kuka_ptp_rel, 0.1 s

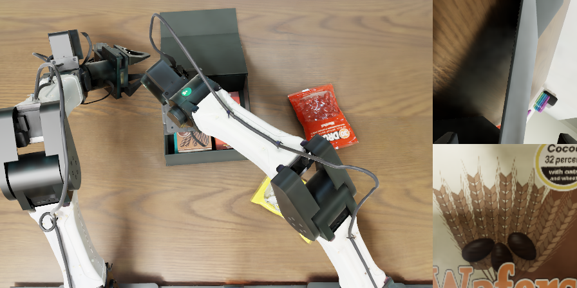R joints 46 133 110 -54 12 39, 382 85 63, 31 2 -95, 8 -100 1, 73. L joints 9 128 80 -7 56 -66, 508 195 75, 46 -76 -46, 58 -13 81, 48. Camera 34 47 903, 33 -2 -95, -1 -100 2

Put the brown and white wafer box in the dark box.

R: GRIP(89.2)
L: GRIP(49.3)
